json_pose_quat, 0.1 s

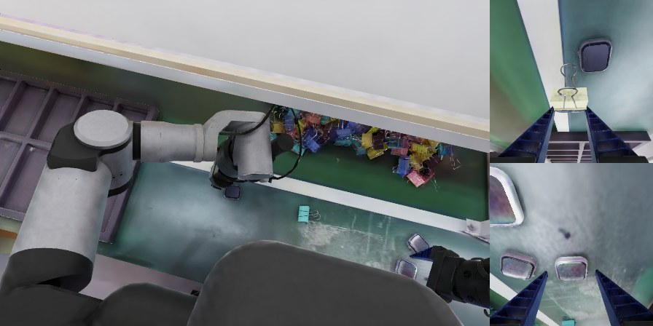R 231 -381 19, 6 25 -97, -98 21 0, 71. L 356 166 52, 1 32 -95, -100 -1 -1, 45. Camera 130 26 876, 31 8 -95, 25 -97 0
{"right": {"position": [0.231, -0.381, 0.019], "rotation": [0.104, -0.624, 0.770, 0.081], "gripper": 0.071}, "left": {"position": [0.356, 0.166, 0.052], "rotation": [0.117, -0.701, 0.695, 0.110], "gripper": 0.045}}

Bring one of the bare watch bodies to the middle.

{"right": {"position": [0.231, -0.380, 0.014], "rotation": [0.103, -0.626, 0.769, 0.081], "gripper": 0.070}, "left": {"position": [0.340, 0.195, 0.053], "rotation": [0.100, -0.754, 0.638, 0.120], "gripper": 0.000}}
